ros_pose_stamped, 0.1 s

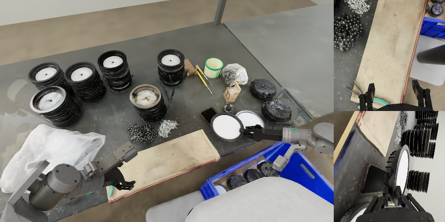R 317 -306 92, 57 71 -42, 26 33 91, 14. L 291 183 121, 17 -42 -89, -93 -37 0, 72. Camera 129 86 714, 52 -17 -84, -31 -95 0
right_pose: {position: {x: 0.3168, y: -0.3060, z: 0.0924}, orientation: {x: 0.280, y: 0.795, z: 0.508, w: 0.177}}
right_gripper: {position: 0.0143}
left_pose: {position: {x: 0.2910, y: 0.1833, z: 0.1206}, orientation: {x: 0.806, y: -0.544, z: 0.193, w: 0.131}}
left_gripper: {position: 0.0724}

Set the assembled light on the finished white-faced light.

right_pose: {position: {x: 0.3155, y: -0.3666, z: 0.0908}, orientation: {x: 0.310, y: 0.786, z: 0.497, w: 0.198}}
right_gripper: {position: 0.0000}
